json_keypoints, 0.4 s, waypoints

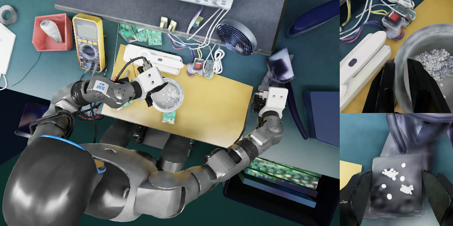R 291 -370 20, 69 8 -72, 13 -99 2, 54. L 243 -47 115, 42 -55 -72, -78 -63 2, 12. Camera 195 -161 865, -5 10 -99, 24 -96 -11
{"right": {"points": [207.5, -378.8, 106.5, 285.7, -332.6, 19.7, 295.3, -406.4, 21.0]}, "left": {"points": [192.6, 18.7, 201.9, 230.7, -56.8, 115.2, 255.6, -36.7, 114.6]}}

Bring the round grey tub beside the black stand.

{"right": {"points": [206.4, -379.5, 106.5, 284.6, -337.8, 18.8, 293.0, -404.9, 20.5]}, "left": {"points": [206.7, -45.8, 193.1, 244.2, -121.1, 106.5, 265.2, -106.0, 106.3]}}
